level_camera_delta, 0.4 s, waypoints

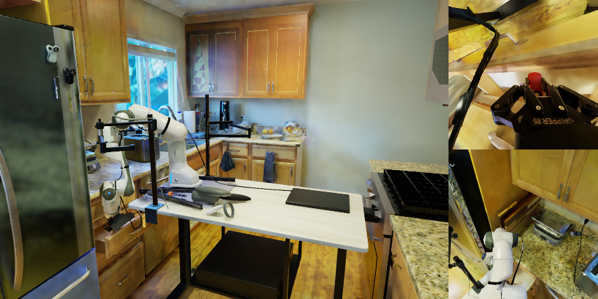R -654 829 1630, -15 85 51, -64 31 -70, 32. Camera 578, 0 20 98, 100 0 0

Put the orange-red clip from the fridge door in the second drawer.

R502523542503479491468
